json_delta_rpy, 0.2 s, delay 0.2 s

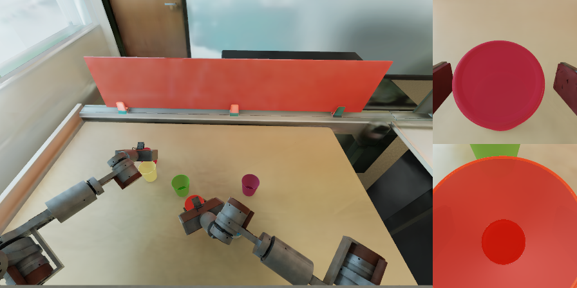R 439 87 64, 62 33 -71, 47 -88 0, 74. L 710 339 72, 71 0 -71, 0 -100 0, 79. Base. Camera 61 2 831, 68 0 -73, 0 -100 0

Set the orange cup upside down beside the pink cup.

{"right": {"position": {"x": 7.2, "y": -0.7, "z": 24.6}, "rotation": {"roll": 7.2, "pitch": 6.0, "yaw": -5.4}, "grip": 0.39}, "left": {"position": {"x": -29.4, "y": -7.7, "z": 25.8}, "rotation": {"roll": -6.7, "pitch": 1.5, "yaw": 1.2}, "grip": 0.93}}
